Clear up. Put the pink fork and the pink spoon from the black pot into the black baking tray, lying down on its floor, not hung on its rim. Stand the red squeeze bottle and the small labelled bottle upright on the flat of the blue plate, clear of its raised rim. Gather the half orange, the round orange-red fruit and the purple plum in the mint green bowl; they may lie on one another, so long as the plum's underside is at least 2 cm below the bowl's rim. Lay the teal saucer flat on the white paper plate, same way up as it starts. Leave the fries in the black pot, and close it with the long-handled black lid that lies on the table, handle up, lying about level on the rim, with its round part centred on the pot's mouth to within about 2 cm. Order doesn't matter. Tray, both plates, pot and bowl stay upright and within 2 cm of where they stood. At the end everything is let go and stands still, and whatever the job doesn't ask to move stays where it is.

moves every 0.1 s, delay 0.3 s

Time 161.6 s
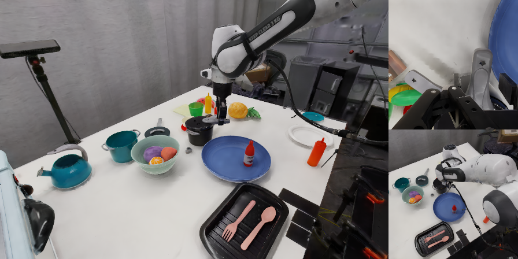C532 R526599426500600500500500400052e607485352

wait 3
R507487501
R512473503
R536468509501503499500
R558469515502505498500
R578483519505509496500
R589496519507512495500
R590507519510515495492
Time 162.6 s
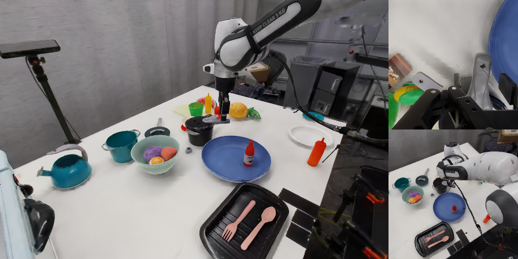C532 R530594428501600501498501400052e610482351

R587513517512518494492
R585515516515520494490
R583514516516521495500
R581512517518521496492
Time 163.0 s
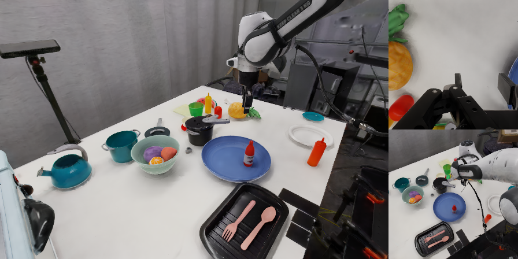C532 R557592436509599507487508401047e618474348

R580511518518521497500
R579510518519520497493
R577510518519520498500
R576511519518518499493
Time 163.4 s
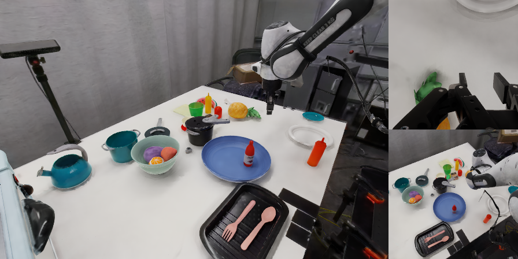C532 R585597444520596519469525408038e623470346

R575511520518517500500
R574512522516515501495
R573514525514513501500
R559515523510508501500
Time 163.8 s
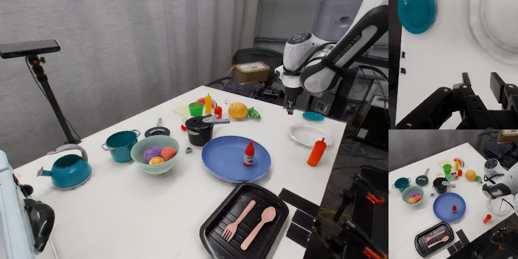C532 R613600450530590531455542422030e627469345

R545516522507504501500
R522512517505502501500
R506509514503501501500
R496505512
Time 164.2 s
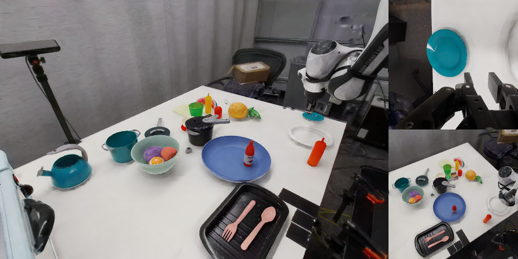C532 R637603454535586538446551433026e628470348

R493502512
R492501513503500501500
R492501513503500501500
R494501511
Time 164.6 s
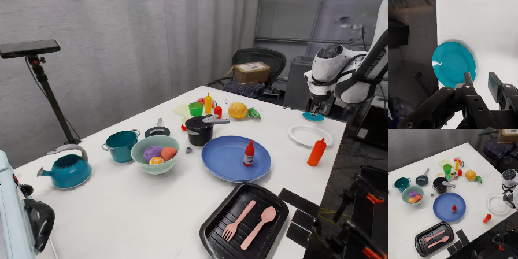C532 R643606455535586538445552434026e628471351

R496502508
R497502505
R499501502
hold
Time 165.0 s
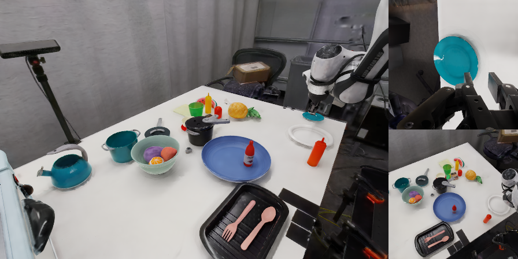C532 R641606457534585540444552435026e627472351

hold
hold
hold
hold
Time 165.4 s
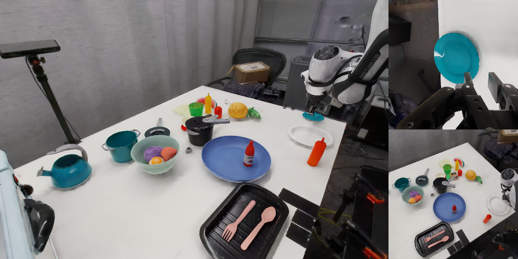C532 R641606458535585540445553436026e626473353

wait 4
R506508505
R511518510
R514523514
R514527517
R509527516
R504526514
R500522511
R498519509
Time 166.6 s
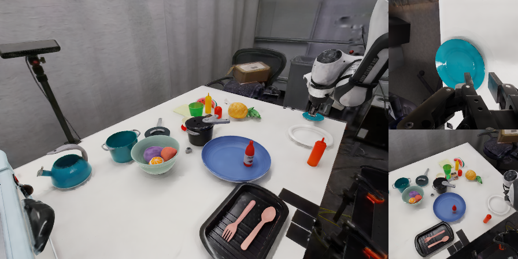C532 R645611460534585540444553436026e626476356

R498515508
R499513507
R500511507
R500509507
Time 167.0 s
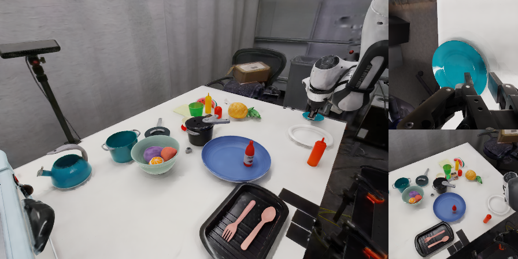C532 R646615462534585540445553435026e624480360

R500509506
R499509505
R499509504
R498509504
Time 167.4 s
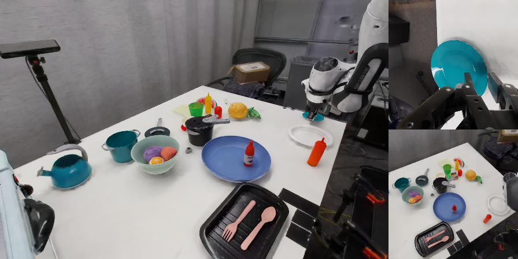C532 R647617463535585540445553435026e623482361

R498508504
R498507504
R498507504
R498506504
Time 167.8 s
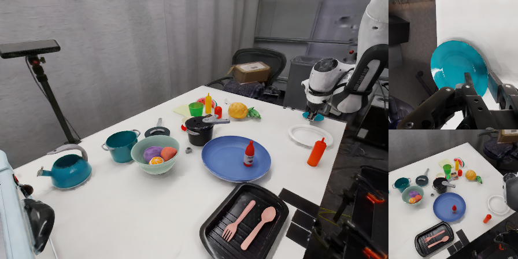C532 R647618463534585540445553435026e623482362

R499506503
R499505502
R500503501
R500500500
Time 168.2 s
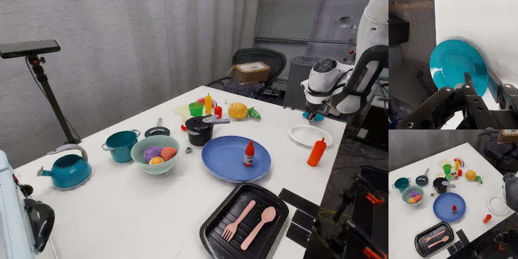C532 R647619464534585540445553436026e623483362

hold
hold
hold
hold
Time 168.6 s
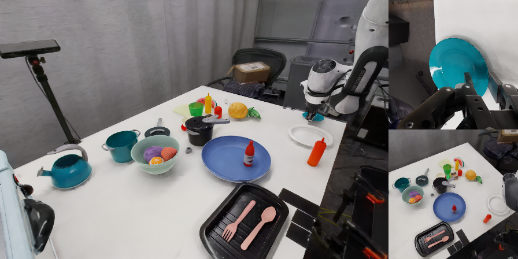C532 R646619464534585540445553436026e623484363

R500500499500500500474
R500500499500500500474
R500500499500500500478
R500500499500500500488
R500499499500500500495
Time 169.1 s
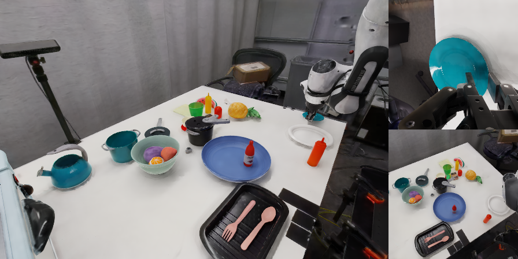C532 R646619464534585540445553436017e623484363

R500500499500500500495
R500500499500500500495
hold
hold
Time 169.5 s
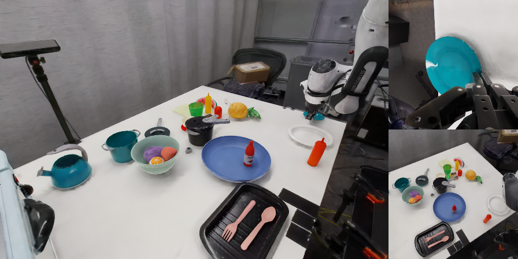C532 R646619464534585540445553436005e623483362

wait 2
R500495499
R500490499
R500476499
R500463499
R501452498
R502447494
R502460491
R501474488
R502487488
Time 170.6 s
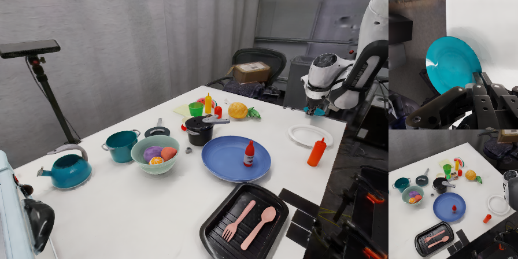C532 R646612467534584542444554437005e625480360

R502494489497500499495
R502496491
R502495493
R502494495
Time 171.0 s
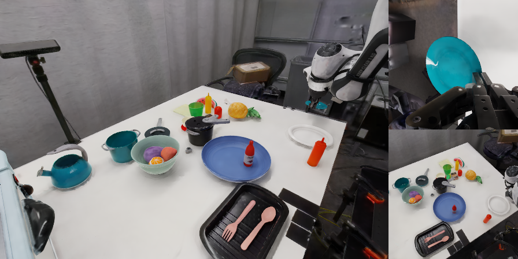C532 R646605466534584542444554437005e628475356

R502494497
R501496498
R500498499
hold
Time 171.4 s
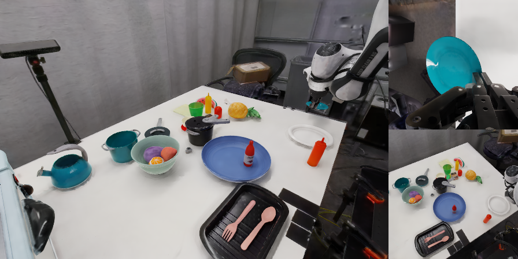C532 R646604465535585540445553436005e629474355

hold
R500502501
hold
hold
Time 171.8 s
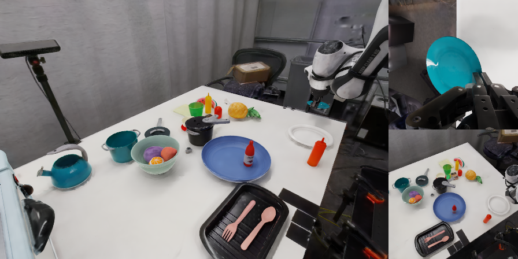C532 R646603464535585540445553436005e630473354

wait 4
R491500486
R481499470
R467499447
R457497430502500499496
R453495418
R452495413503500500496
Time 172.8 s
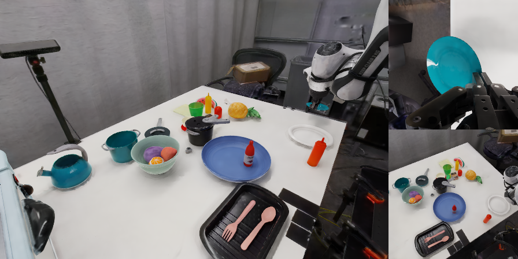C532 R644604460535585540445553435005e629472352

R454498414
R457501416503501501496
R468508434
R477513452
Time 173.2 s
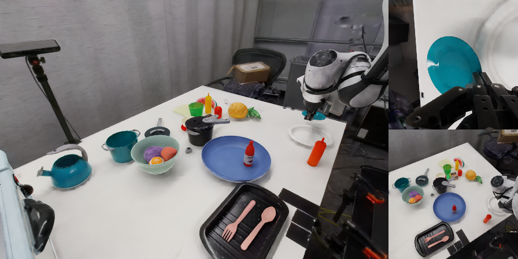C532 R628606439536584541447555435005e626467342

R489515474
R497515490
R500513499
R499513503
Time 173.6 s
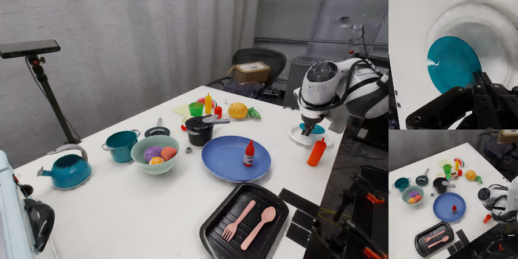C532 R617610419536584541446555436005e626463334

R497512504
R496511505
R495509507
R494508508
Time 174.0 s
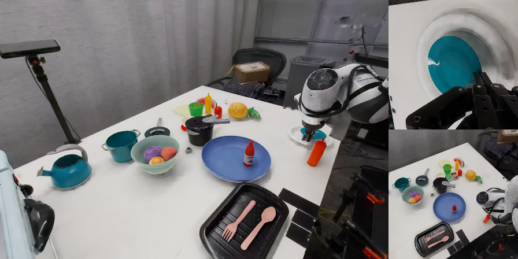C532 R618614416537583541446555436005e624465334

R494506508
R494504508
R494503507
R494502507
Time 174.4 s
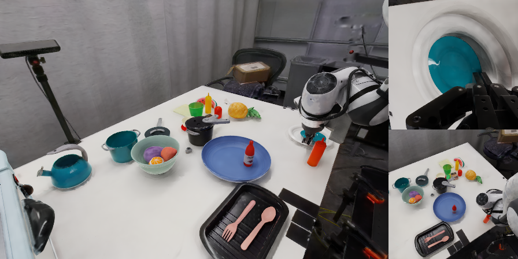C532 R619616415538583540446555437005e622466335

R495500508502499502514
R496499509502499502512
R497499508501499501511
R498500506
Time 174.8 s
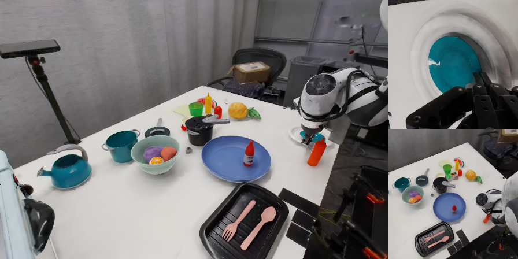C532 R618617416538583541446555437005e621466336

R499501505
R499501504
R499501504
R499501504
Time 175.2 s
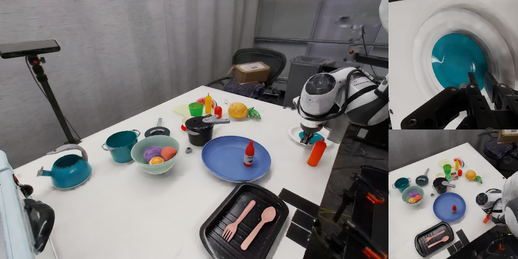C532 R618617417537583541446556437017e621467336

R499500503
hold
hold
hold
hold
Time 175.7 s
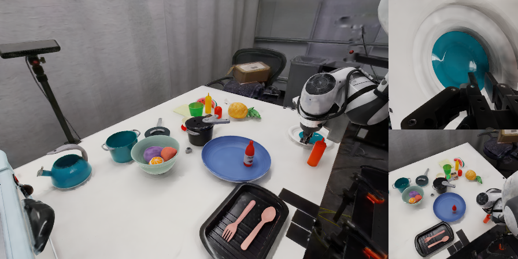C532 R618617418536583542446555436017e620467336

hold
R498493497
R496486494
R494468490
R493451485
R490442470490501503516
R492452465487501504516
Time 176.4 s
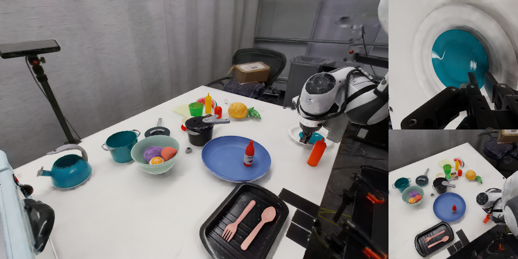C532 R617616418536583542446556437017e622466336

R491452451477502508512
R490457442468503510521
R486458435460503513518
R481459431459501515533
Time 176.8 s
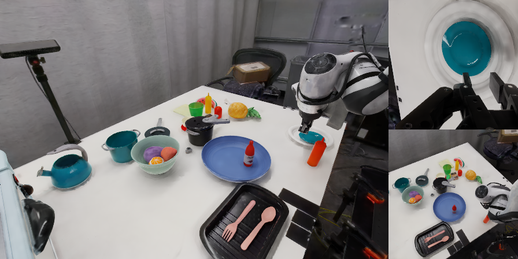C532 R613603416535586538444552436031e634460330

R477460431460500515526
R479475442471499512517
R483490454481498508507
R489499468489498505500
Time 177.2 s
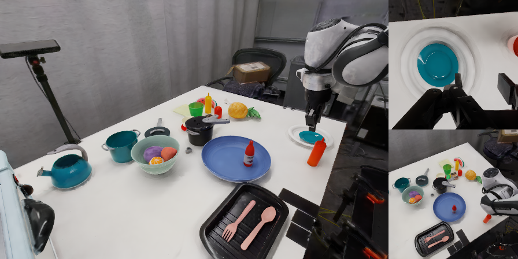C532 R610592402527596505435521427054e648456323

R494502476492498503500
R497502481494499502500
R498501484494499502500
R498500485494499502500
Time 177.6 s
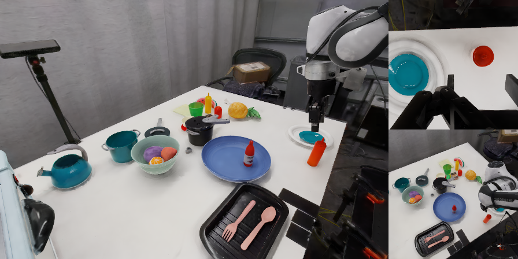C532 R605588392520597489434505425066e653456321

R498500485494499502500
R498500488496499502500
R498499492497499502500
R499499495
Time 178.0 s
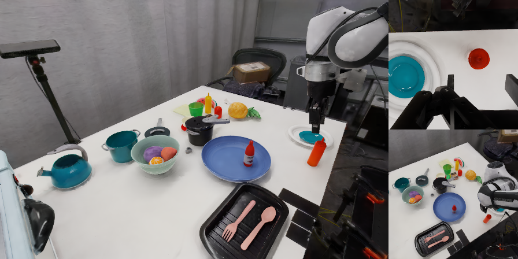C532 R605588390520597487434503425066e653456321

R500498497
hold
hold
hold
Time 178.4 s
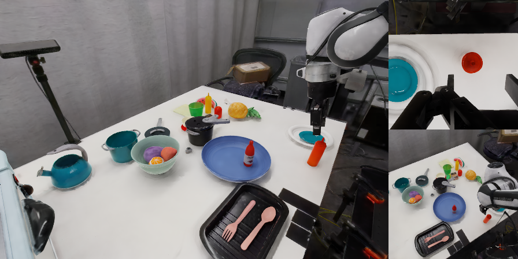C532 R604588388519597484435500424066e653456321

hold
hold
hold
hold
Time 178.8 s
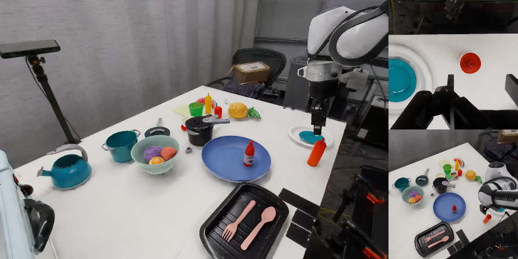C532 R604588387518597484435499424066e655456321

R503513500
R506526499
R508541498
R509553497
R508551499
R508545501
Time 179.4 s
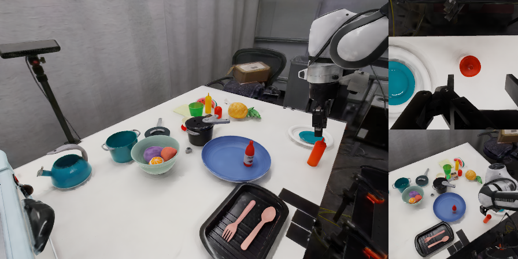C532 R605591386517597483435498424066e653456322

R505533503
R503524505
R501516505
R499510505
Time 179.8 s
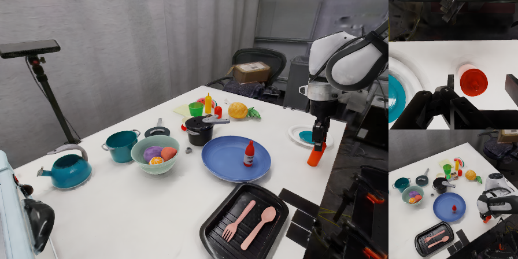C532 R608603384517597482435498424066e645457324

R499507505502500500460
R498506504502500500460
R498505504502500500460
R498505504502500500460
